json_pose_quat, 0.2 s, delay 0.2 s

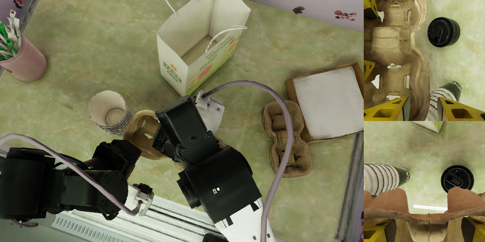R 219 -77 288, 31 30 -90, -2 -95 -32, 58. L 147 0 297, 47 -33 -82, -81 21 -55, 26. Camera 116 -116 888, 22 8 -97, 31 -95 -1
{"right": {"position": [0.219, -0.077, 0.288], "rotation": [0.161, -0.975, 0.034, -0.151], "gripper": 0.058}, "left": {"position": [0.147, 0.000, 0.297], "rotation": [0.099, -0.559, 0.773, -0.283], "gripper": 0.026}}

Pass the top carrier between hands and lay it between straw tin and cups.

{"right": {"position": [0.218, -0.077, 0.288], "rotation": [0.160, -0.975, 0.034, -0.151], "gripper": 0.057}, "left": {"position": [0.158, -0.017, 0.277], "rotation": [0.077, -0.556, 0.768, -0.307], "gripper": 0.025}}
